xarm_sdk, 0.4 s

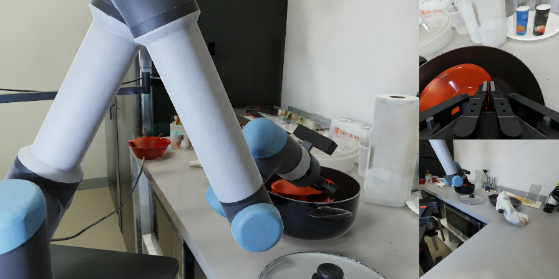R 532 -370 107, 75 -32 -57, -50 -85 -18, 3. Camera -318 -477 455, 87 41 -27, 43 -90 0
arm.set_servo_cartesian([532.1, -370.4, 107.4, -162.5, -53.0, -44.4])
arm.set_gripper_position(27)

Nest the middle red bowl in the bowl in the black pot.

arm.set_servo_cartesian([534.4, -367.2, 85.6, -186.7, -54.0, -24.8])
arm.set_gripper_position(0)
